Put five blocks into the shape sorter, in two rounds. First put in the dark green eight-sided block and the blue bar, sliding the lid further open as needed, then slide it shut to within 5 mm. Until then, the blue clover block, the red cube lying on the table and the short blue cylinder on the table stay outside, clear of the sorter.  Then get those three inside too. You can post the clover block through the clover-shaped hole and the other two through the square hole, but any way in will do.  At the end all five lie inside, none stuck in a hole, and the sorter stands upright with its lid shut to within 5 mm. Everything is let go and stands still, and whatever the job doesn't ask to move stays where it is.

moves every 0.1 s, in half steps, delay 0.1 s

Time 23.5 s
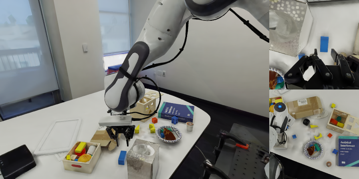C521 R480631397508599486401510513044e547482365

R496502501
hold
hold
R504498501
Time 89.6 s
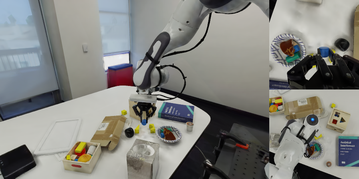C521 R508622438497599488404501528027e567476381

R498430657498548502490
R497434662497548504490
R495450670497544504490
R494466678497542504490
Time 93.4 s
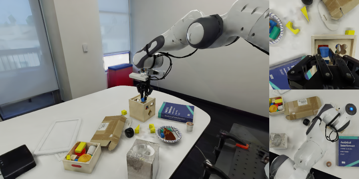C521 R510613489491599489427501568027e569504396

R497516506
R497516507
R495518507
R494520509
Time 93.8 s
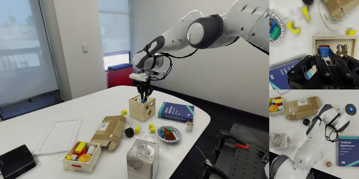C521 R511613488491599488427501568027e569504396

R494518509
R494516509
R492514511
R492512511
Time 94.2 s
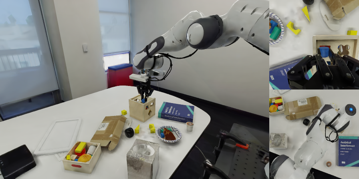C521 R511614488491599488427502568027e569505397

R491512513
R492512511
R494508509
R494504509
R497500507
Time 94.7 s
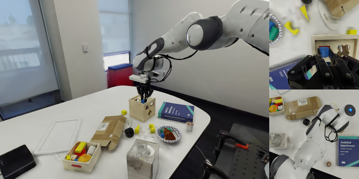C521 R510616488491599489428501569027e569506397

R497498506
R499498504
hold
hold
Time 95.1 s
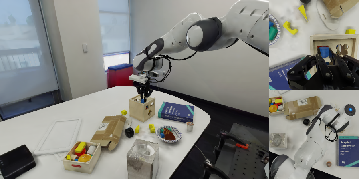C521 R510616489490599490428500569027e569506397

hold
hold
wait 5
R502498498498498500514
R502498498498498500509
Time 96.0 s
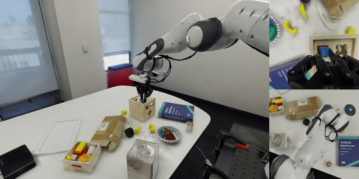C521 R510616489490599490428500569027e569507397

R500498498498498500509
hold
hold
hold
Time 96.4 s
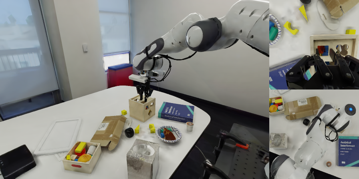C521 R510616489491599489428501569036e569507397

hold
hold
hold
hold
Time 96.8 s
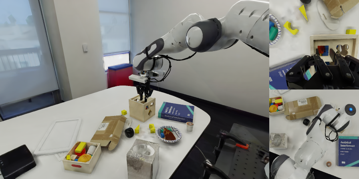C521 R510616489491599489428501569036e569507397

hold
R500484500
R500470500
R504436501505500495500
R510404502510500490500
R522380502515500485500
R535368499516502481500
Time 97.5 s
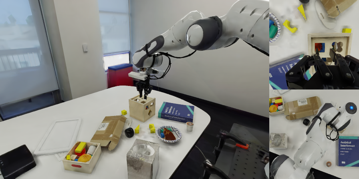C521 R509609492491599493427499568036e569504396

R542398492512504482500
R547432487507504485500
R540468481504506491500
R532490480502506492500
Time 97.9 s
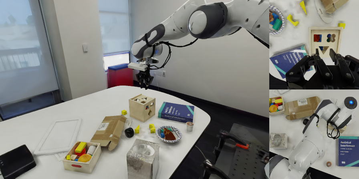C521 R512594495497600499426498567036e569495393

R522498480501506494500
R514496482501504496500
R509492485503504496500
R509490487503504496500
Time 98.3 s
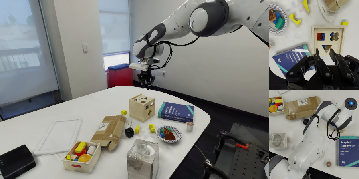C521 R515595494499600498426500568036e569493393

R509492485503504496500
R509502483
R512512482
R511518488
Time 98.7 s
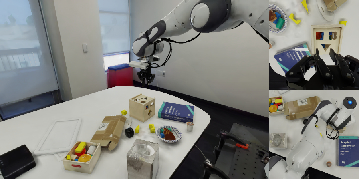C521 R515591493499600501427499569036e569490391

R507516493
R502510498
R498502502
R495498505
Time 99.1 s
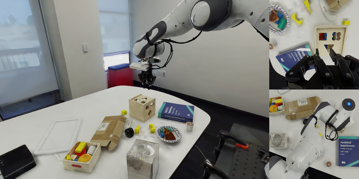C521 R516594492500600500428501569036e569489391

R495498505
R495498505
R495498505
R495498505
R497500504
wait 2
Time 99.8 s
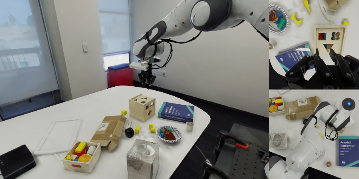C521 R516593492500600500428500569036e569489391

hold
hold
hold
hold
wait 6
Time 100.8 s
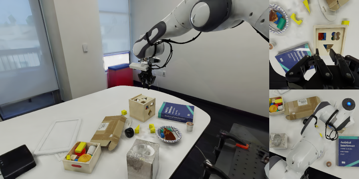C521 R516594492500600500428500569036e569489391

hold
hold
hold
hold
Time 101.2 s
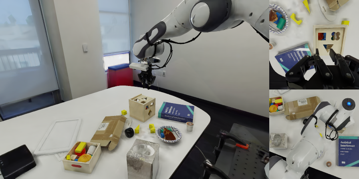C521 R516594492500600500427500569036e569490391

done
